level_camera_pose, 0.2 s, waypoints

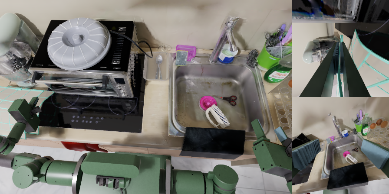R 371 555 132, 8 37 93, 93 32 -20, 86. L -609 760 341, -14 40 90, 1 91 -41, 3. Camera 891, -4 91 41, 100 5 0
R593639283508537593593532480086 L348690335486540590501591459003

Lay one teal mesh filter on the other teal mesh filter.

L350693338486542590501591458000
